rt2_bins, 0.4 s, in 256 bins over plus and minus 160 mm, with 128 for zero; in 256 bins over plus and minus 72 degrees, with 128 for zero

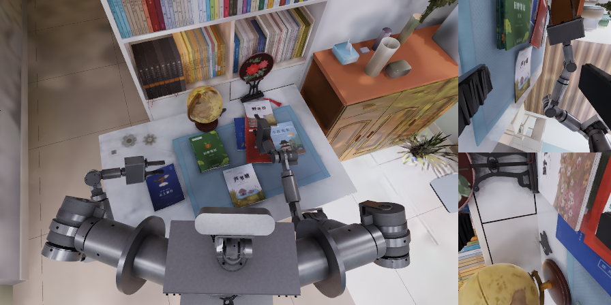R 700 -142 110, 90 23 -38, -38 -2 -92, 95. L 398 334 159, 30 -91 -28, 19 -23 95, 68. Camera -146 24 1358, 47 -1 -88, 1 -100 2

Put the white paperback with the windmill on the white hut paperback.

0 137 132 119 129 127 128 0 128 128 128 128 128 128 73
